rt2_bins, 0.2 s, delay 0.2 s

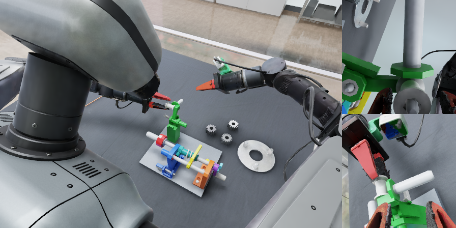R 512 -30 223, -19 85 -50, 70 -24 -67, 22. L 436 73 165, 23 -97 -9, 36 0 93, 31. Camera 4 -197 696, 57 33 -76, 50 -87 0

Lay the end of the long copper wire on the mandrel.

0 128 128 128 128 128 128 190 126 132 129 128 128 127 164
